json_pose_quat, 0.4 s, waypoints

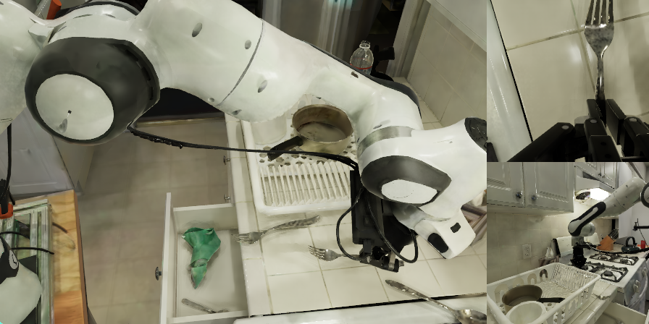R 667 -173 60, -15 20 -97, 46 88 11, 9. Camera 298 -494 706, 25 69 -68, 94 -34 0
{"arm": {"position": [0.667, -0.173, 0.060], "rotation": [0.096, -0.232, -0.965, -0.079], "gripper": 0.009}}

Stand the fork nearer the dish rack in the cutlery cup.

{"arm": {"position": [0.600, -0.139, 0.170], "rotation": [-0.029, -0.155, -0.987, -0.020], "gripper": 0.000}}
